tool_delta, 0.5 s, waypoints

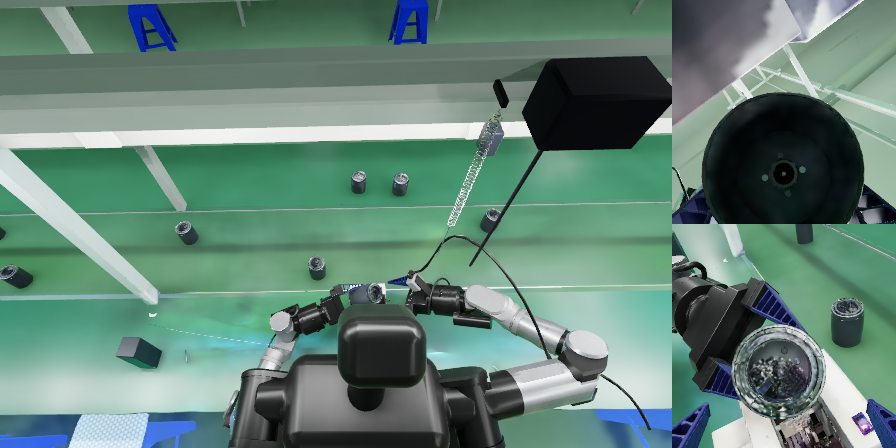R 130 1086 447, -88 38 29, 37 16 92, 100. L 66 1120 459, 92 -8 38, -37 -49 79, 69. Camera 1345, -2 83 55, 100 3 0

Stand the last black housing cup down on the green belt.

R503495544501500499485 L500500500500500500477
